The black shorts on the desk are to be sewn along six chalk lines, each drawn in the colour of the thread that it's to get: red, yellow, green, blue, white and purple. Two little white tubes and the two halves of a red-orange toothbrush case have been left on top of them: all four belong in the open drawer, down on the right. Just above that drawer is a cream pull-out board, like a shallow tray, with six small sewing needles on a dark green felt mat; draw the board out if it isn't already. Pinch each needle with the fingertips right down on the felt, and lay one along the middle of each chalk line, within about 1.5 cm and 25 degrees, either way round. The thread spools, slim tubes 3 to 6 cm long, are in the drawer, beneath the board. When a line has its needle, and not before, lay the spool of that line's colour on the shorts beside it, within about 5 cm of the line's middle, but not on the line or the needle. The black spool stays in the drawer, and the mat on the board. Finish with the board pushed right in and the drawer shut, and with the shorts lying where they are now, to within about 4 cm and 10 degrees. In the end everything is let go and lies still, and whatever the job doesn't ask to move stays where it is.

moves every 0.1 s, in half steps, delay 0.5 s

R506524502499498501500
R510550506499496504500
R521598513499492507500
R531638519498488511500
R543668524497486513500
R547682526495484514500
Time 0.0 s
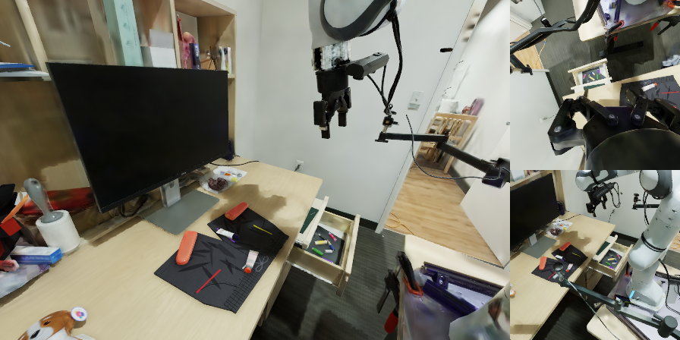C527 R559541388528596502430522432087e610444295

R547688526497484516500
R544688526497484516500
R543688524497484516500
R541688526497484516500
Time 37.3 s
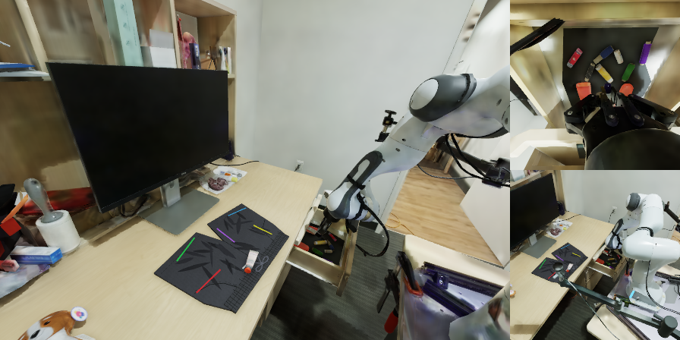C527 R583671427474596515448499415017e623516369

R490526515506496500490
R498512511504496498490
R502502510
R503498508
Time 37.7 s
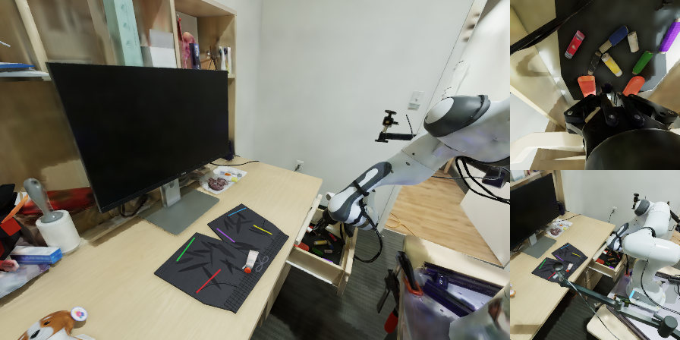C527 R578676433463590521446498416017e634528367

R500498506
hold
hold
hold
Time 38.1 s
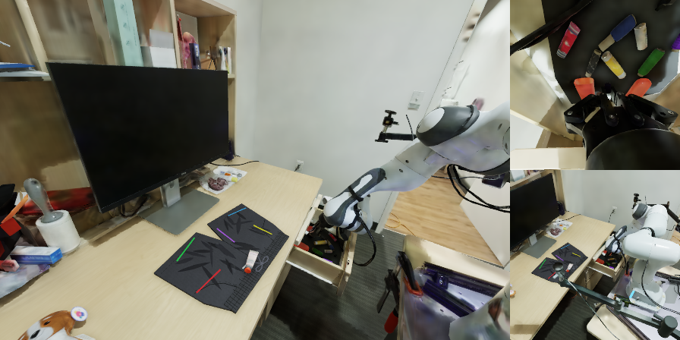C527 R577680433463590522446498416017e632533367

hold
hold
hold
hold
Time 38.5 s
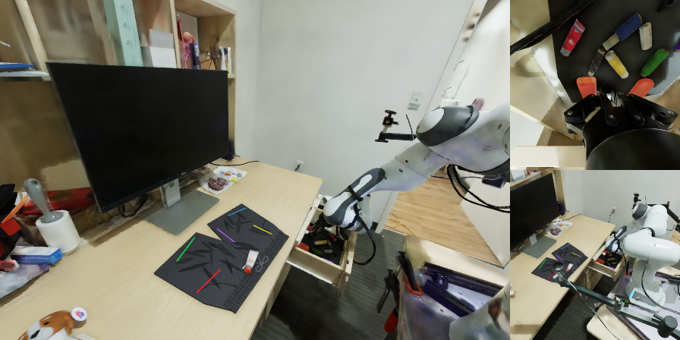C527 R577680434463590523448500415017e632533367

R503500500500502500514
R501500499500502500511
R500500500500500500511
hold
R508478494
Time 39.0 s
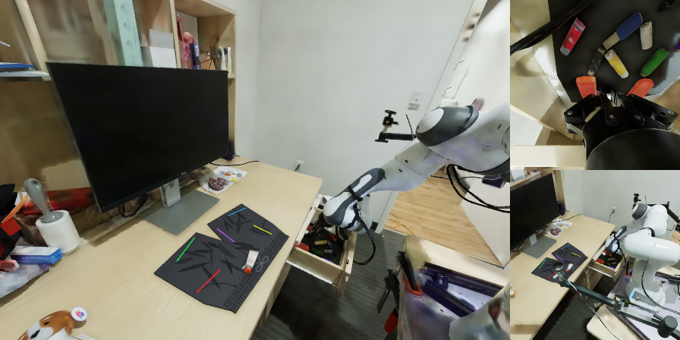C527 R577680434463590523448500414017e632533368

R516456488
R528424463495500493500
R536394436489500488500
R538374394483500477500
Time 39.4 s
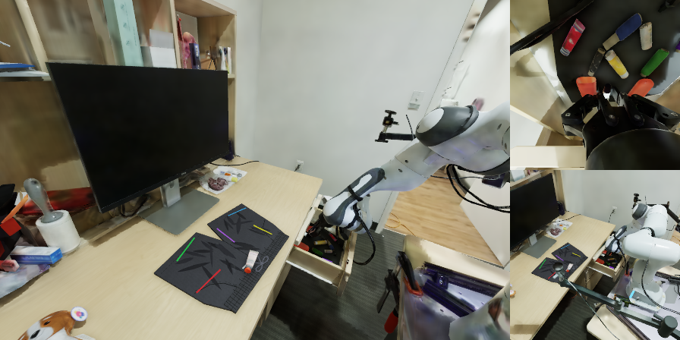C527 R577680434463590523448500415029e632533368

R537362362477502466500
R523352339474504460517
R510344332474506460517
R489336338474524469513
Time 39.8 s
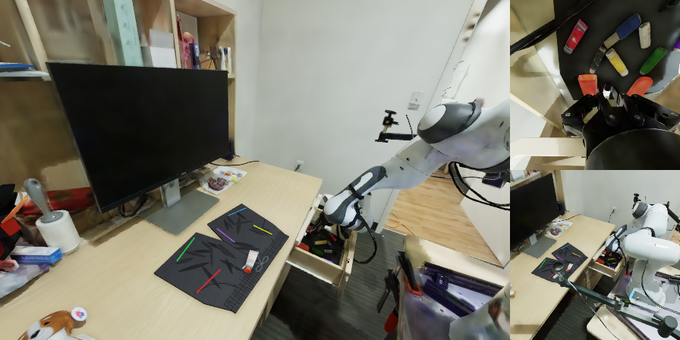C527 R578675433464590523448501414029e630526368

R476336340473542476500
R465340343472552480500
R457344350472554483500
R443352356474556485500
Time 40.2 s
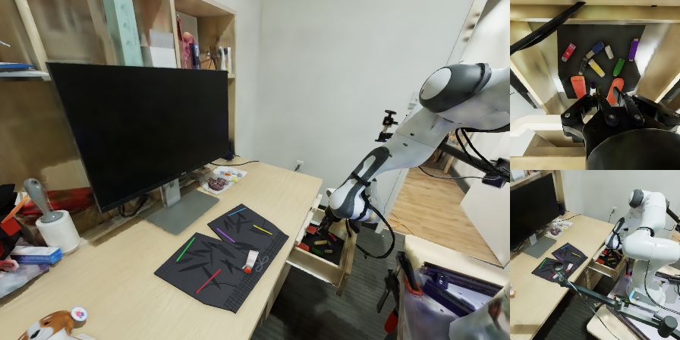C527 R580662419475596515450500414036e621506367

R431360361475556486500
R414378368478562486500
R400394371482564487500
R385416379489572488500
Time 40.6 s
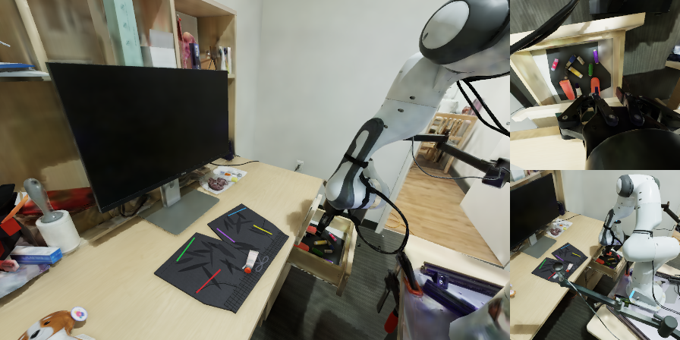C527 R572640397488599505433496425045e600478353

R376436387494578489500
R369458397498580490500
R366476407498580490500
R363488419500576492500
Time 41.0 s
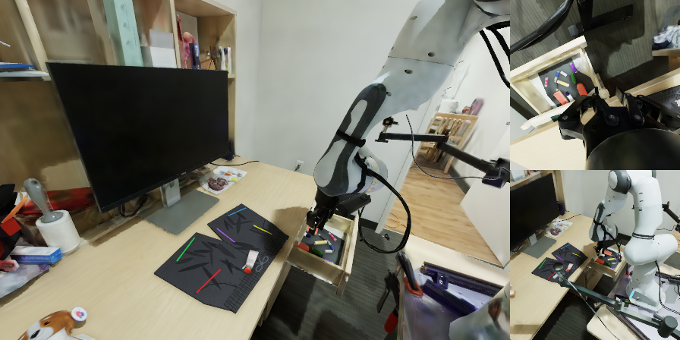C527 R556624380494600497415493447045e588463335

R361496430500574492500
R381504448500570492500
R403512462501564490500
R429522477501550490500
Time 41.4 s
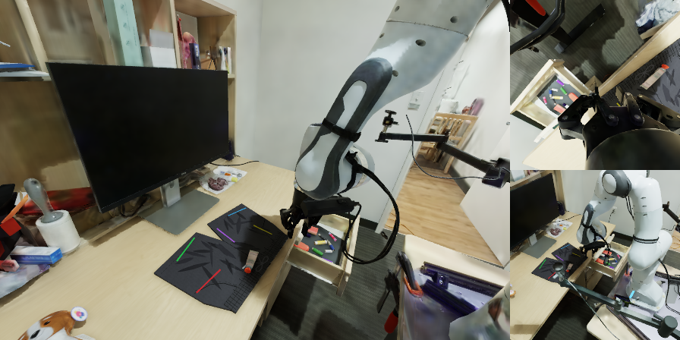C527 R537617366496600497403495477045e580457320

R447528488500538492500
R466538494500524492500
R477548499498516493500
R490540502498510493500
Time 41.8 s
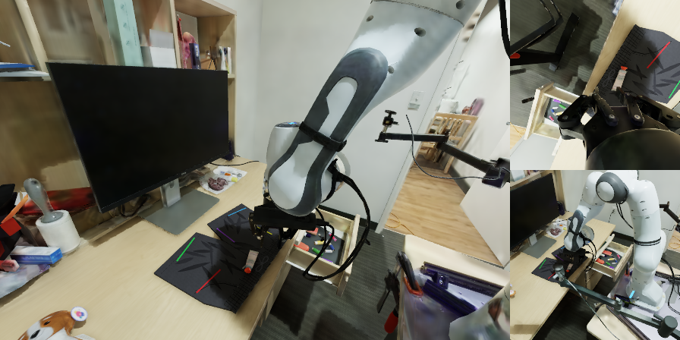C527 R515614353496600499401496511045e571458311

R497528503498508496500
R499516501498506496500
R499508501500506497500
R500504500500506497500
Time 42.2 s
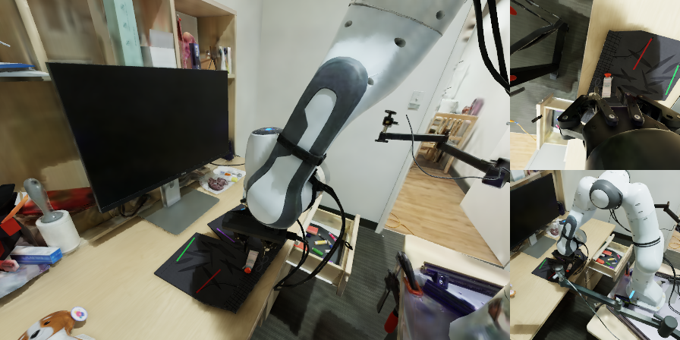C527 R505618350498600501404498527045e564462309

R501504499500506497500
R503504500
R503504500
R504502501
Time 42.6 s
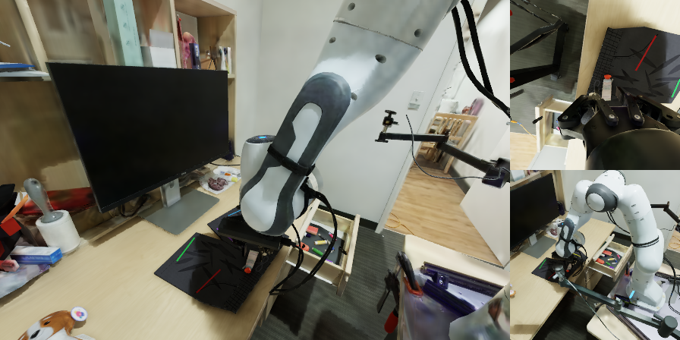C527 R505621350499600500404499528045e561465309

hold
hold
hold
hold
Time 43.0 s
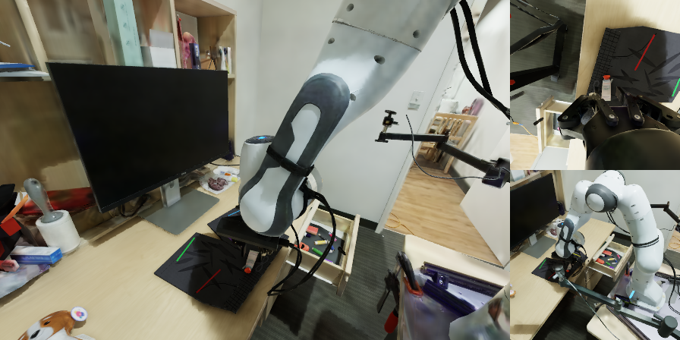C527 R505621350499600500405499530045e561465309

hold
hold
hold
R496520496500494500500
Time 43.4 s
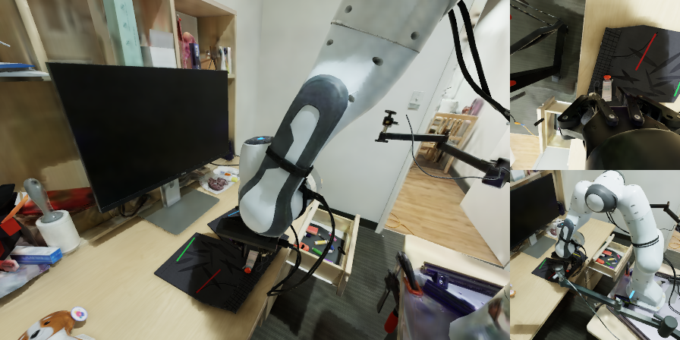C527 R505622350500600500405500530045e560465309

R493542493500490500500
R491550492499490501500
R490552494499490501500
R489538498499492504500
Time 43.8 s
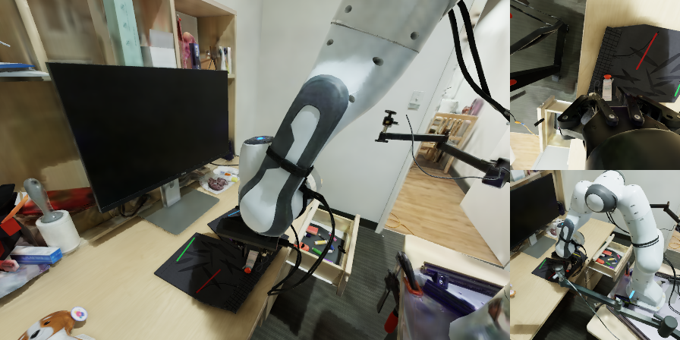C527 R505622350501600500405500530045e560466310

R489522503500494506500
R490512505500494506460
R490506505500494506460
R492504503500494506460
R492504503500496506468
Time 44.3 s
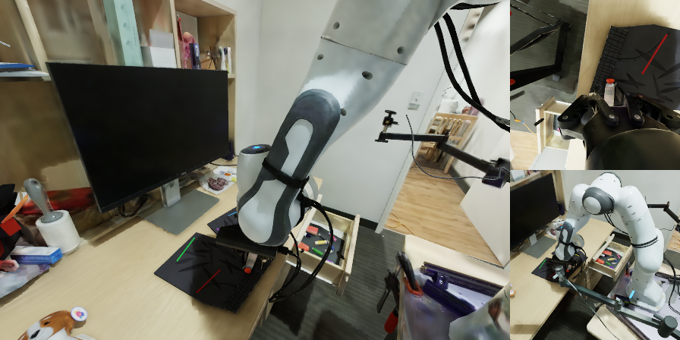C527 R505628348503600500404503527045e557469310

R497480503499496504477
R503454503499498504480
R519438509499498501480
R536424513499498501480
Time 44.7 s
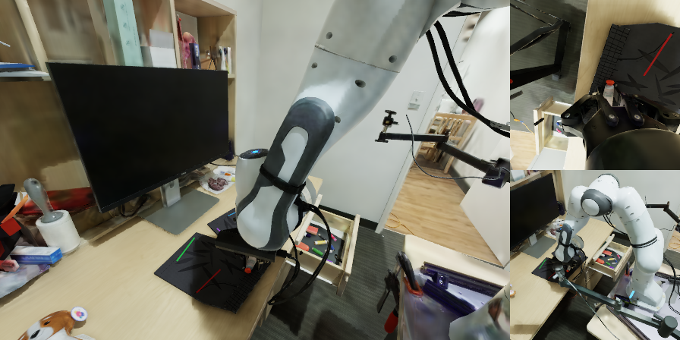C527 R505629349502600500404502526022e556470311

R560432516499490499490
R579442519499482499490
R612454533498472496490
R640462547498466496490
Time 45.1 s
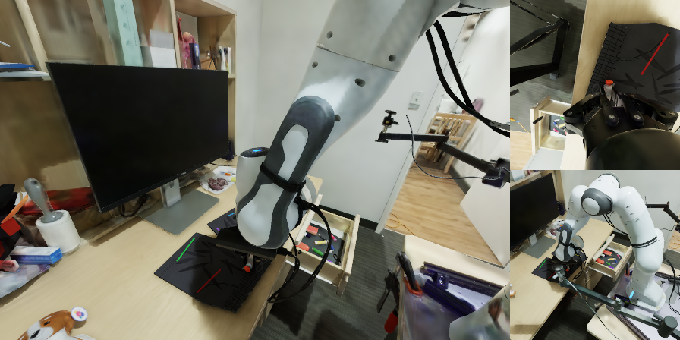C527 R503627350500600501403500525020e558469311

R664462563501462496490
R676460570501458499490
R680458572501456499490
R680458569503456500490
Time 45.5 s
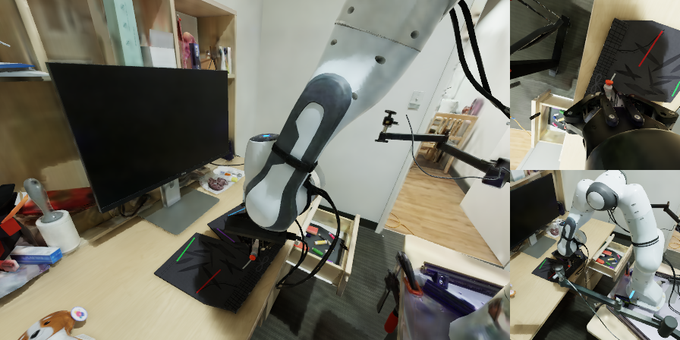C527 R508621354499600501402499520019e563464312

R677462569503454500490
R675466568503452500490
R667488571503448500490
R659510577504446498490
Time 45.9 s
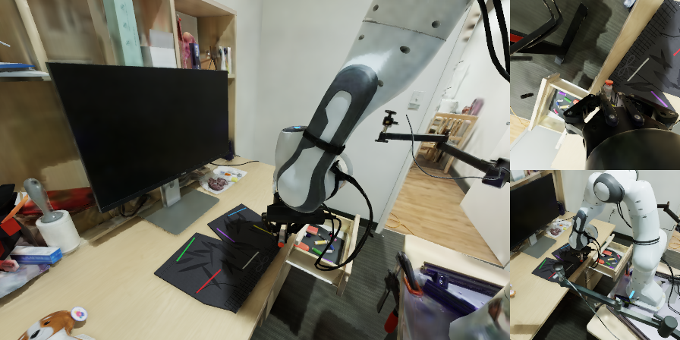C527 R530618366502600501400502501019e573460317

R635550577501446499490
R614584577500446500490
R580624576497448500490
R558652579497450500490
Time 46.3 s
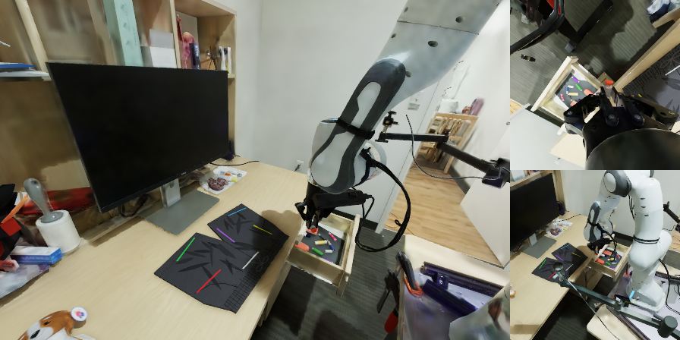C527 R557615379502600502403503477019e584456323

R539672580497452503490
R529682579497454503490
R523686582497454503490
R523684585499452504490
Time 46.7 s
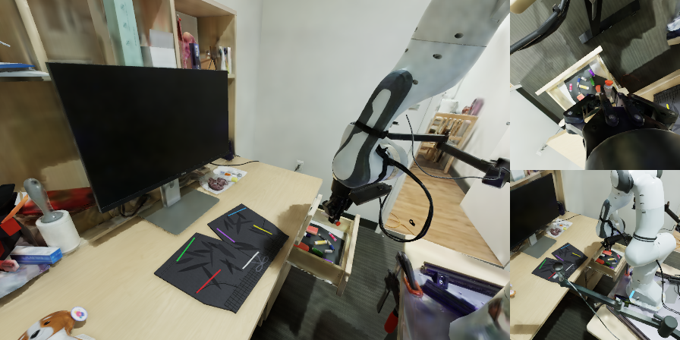C527 R579620390502600503412503452019e593460333

R501668592506454511490
R483650597514456520490
R448608598526470540490
R422570597536484553490
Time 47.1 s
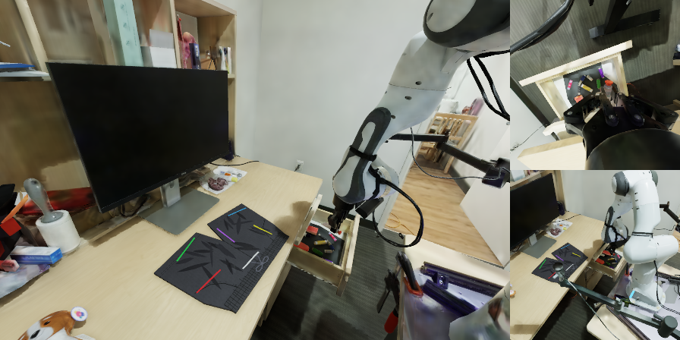C527 R587642400501600501426502432019e597477353

R423536581537494557490
R432516565536498553490
R449528546525500535481
R456544531514500520482
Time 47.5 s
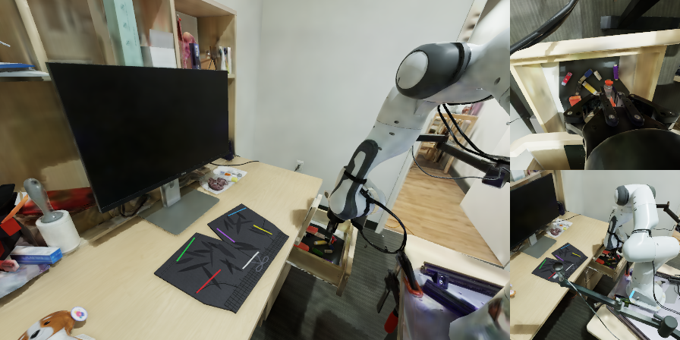C527 R587664411494600503444500417019e606500366

R464560519506498508482
R468568512504498501482
R476552506
R486538501
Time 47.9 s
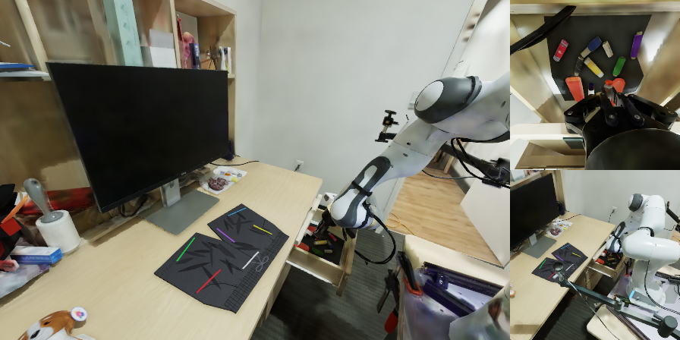C527 R577670422468593519448499415017e626517369

R493522499
R499512499
R500508497
R500508494
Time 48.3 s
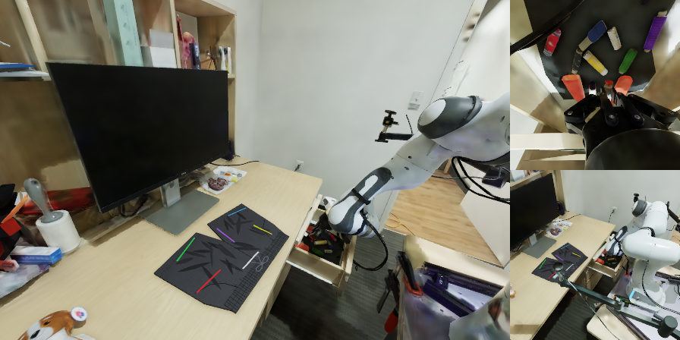C527 R573676426462590523447499415017e631528368

R498508493
R501508493
R501506496
R503502500
